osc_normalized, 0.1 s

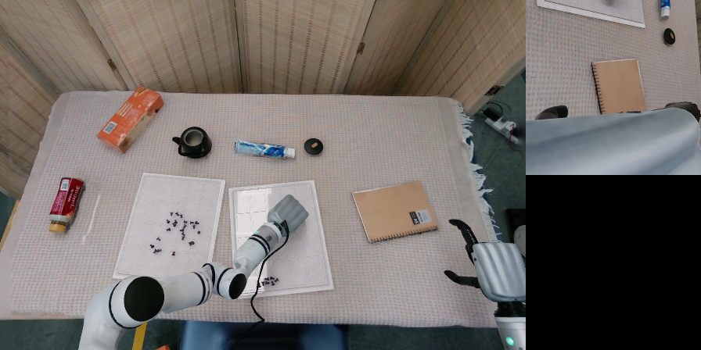R 332 -424 196, 49 42 -77, 85 -5 52, 103, tips -17 69 145, -20 159 147, -29 79 93, -42 84 75, -56 85 63. L 446 -88 9, -10 -14 -98, 71 -71 3, 10, tips 5 99 111, 25 114 141, 24 81 82, 39 86 72, 57 83 68. Camera 208 -20 875, 42 1 -91, -2 -100 -2

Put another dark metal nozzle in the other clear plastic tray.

[0.000, 0.000, 0.000, 0.000, 0.000, 0.000, -1.00, 0.000, 0.000, 0.000, 0.000, 0.000, 0.000, 0.000, 0.000, 0.000, 0.000, 0.000, 0.000, 0.000, 0.000, 0.000, -0.003, 0.007, 0.024, 0.002, 0.012, 0.024, 0.54, 0.000, 0.000, 0.000, 0.000, 0.007, 0.003, 0.000, 0.000, 0.000, 0.000, 0.000, 0.000, 0.000, 0.000, 0.000]
